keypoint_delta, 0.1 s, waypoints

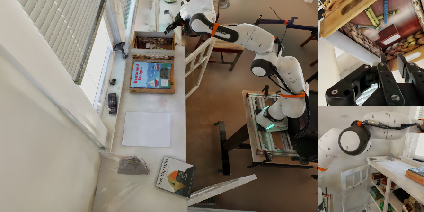R 59 831 983, -58 80 15, -57 -27 -77, 23. Camera 1024, 0 89 46, 100 -1 0

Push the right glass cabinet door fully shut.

R559507551525515491526520501
